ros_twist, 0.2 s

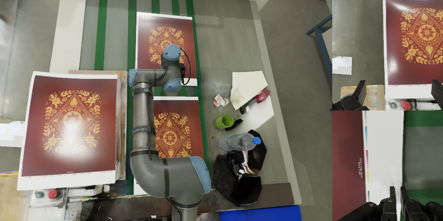R 861 -330 18, 0 0 -100, -100 0 0, 8. L 373 266 440, 51 1 -86, -1 -100 -2, 88. Camera 451 -201 923, 25 -15 -96, -5 -99 14

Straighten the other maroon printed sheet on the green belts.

right_twist: {linear: {x: -0.001, y: 0.001, z: 0.000}, angular: {x: 0.00, y: 0.00, z: 0.00}}
right_gripper: {position: 0.000}
left_twist: {linear: {x: 0.000, y: 0.000, z: 0.000}, angular: {x: 0.00, y: 0.00, z: 0.00}}
left_gripper: {position: 0.088}
